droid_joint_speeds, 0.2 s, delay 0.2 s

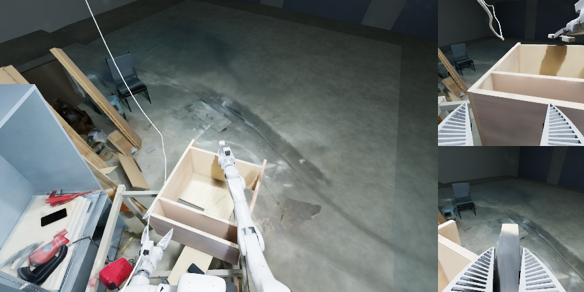R joints -4 9 -15 -61 5 -42 -5, 875 -7 324, 88 19 -43, 23 -97 4, 39. L joints 127 -4 -9 -163 -4 17 -5, 338 273 291, 93 4 -37, 3 -100 -3, 119. Camera -86 -40 1438, 67 5 -74, 10 -99 3

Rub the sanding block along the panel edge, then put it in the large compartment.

[0.02, -0.11, -0.15, 0.00, 0.24, 0.01, -0.11, 0.75, 0.00, 0.00, 0.00, 0.00, 0.00, 0.00, 0.00, 0.01]
